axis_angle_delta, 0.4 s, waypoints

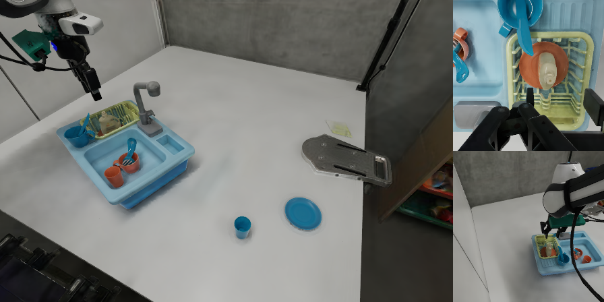R 599 236 210, -1 1 -100, 35 94 0, 58. Camera 213 -364 567, 65 28 -71, 40 -92 1

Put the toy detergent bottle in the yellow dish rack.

position: 0.2 0.0 -0.1; rotation: 0.39 -0.89 0.24 0.8; gripper: 5.7
